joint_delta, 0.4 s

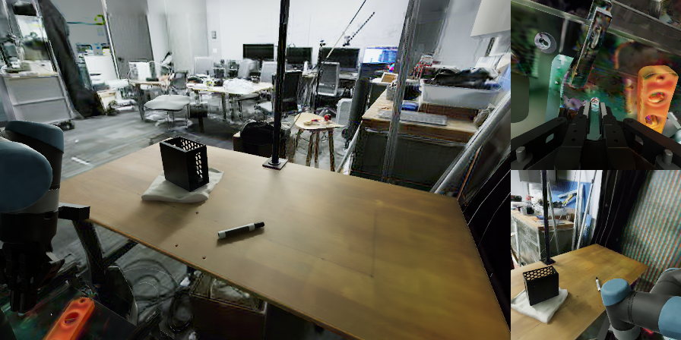R joints -178 -105 155 -115 -97 -14, 123 110 26, -42 -13 -90, 31 -95 0, 10. Camera 52 -377 425, 79 42 -44, 47 -88 1

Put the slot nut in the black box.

R509468391620512529490
